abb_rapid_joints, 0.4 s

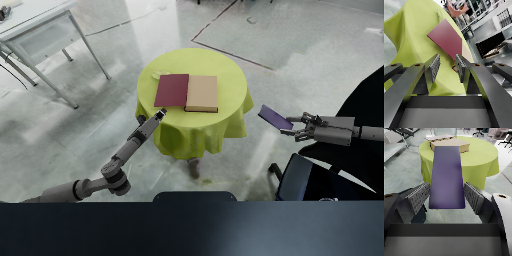R joints -118 75 124 -111 99 73 -72, 422 -374 79, 47 71 -53, 83 -55 0, 62. L joints 77 94 -33 -103 45 64 -125, 481 140 85, 87 -27 -42, 16 -66 74, 30. Torso joints 18. Base. Camera 63 0 656, 52 1 -85, 0 -100 -2
T_ROB_R: MoveAbsJ [-118.4,75.5,123.6,-110.5,99.2,73.0,-71.6], vmax, fine, tool0;
T_ROB_R: g_MoveTo 62.5;
T_ROB_L: MoveAbsJ [77.3,94.2,-33.2,-103.0,44.9,63.7,-124.9], vmax, fine, tool0;
T_ROB_L: g_MoveTo 30.4;
Set_torso [17.8];
Set_base [0.0,0.0,0.0];

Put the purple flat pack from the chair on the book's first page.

T_ROB_R: MoveAbsJ [-115.5,77.0,122.1,-113.2,93.6,72.8,-66.1], vmax, fine, tool0;
T_ROB_R: g_MoveTo 21.1;
T_ROB_L: g_MoveTo 32.2;
